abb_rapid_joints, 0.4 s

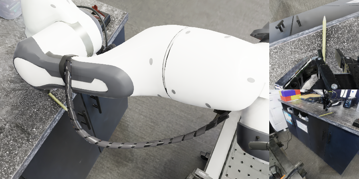R joints 25 71 -36 -51 47 121 3, 813 132 66, 11 16 -98, 23 96 18, 27. Camera 405 378 798, 24 -42 -88, -87 -49 0
MoveAbsJ [24.7,71.2,-35.5,-51.4,47.5,120.7,3.1], vmax, fine, tool0;
g_MoveTo 27.1;

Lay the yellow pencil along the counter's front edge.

MoveAbsJ [25.1,70.7,-35.6,-52.8,47.5,121.1,2.7], vmax, fine, tool0;
g_MoveTo 27.0;
